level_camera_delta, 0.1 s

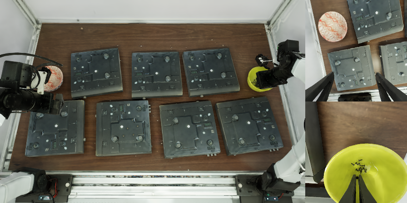R 451 828 400, -7 98 16, 98 4 17, 4. L -355 699 267, 4 95 32, 99 0 -14, 88. Camera 861, 0 93 36, 100 0 0

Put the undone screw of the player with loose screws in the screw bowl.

R504489514509502498496 L500500500500500500501
